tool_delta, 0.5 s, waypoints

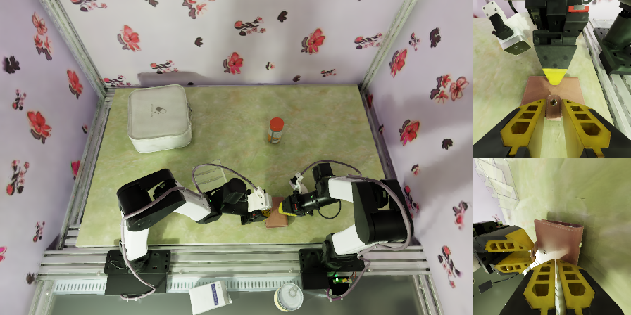R 160 943 334, -76 64 -6, 64 77 3, 0. L 105 930 332, 86 51 7, 9 0 -100, 21. Camera 972, 0 87 50, 100 0 0

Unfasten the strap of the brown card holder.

R493517503489498501500 L489502474500492500498
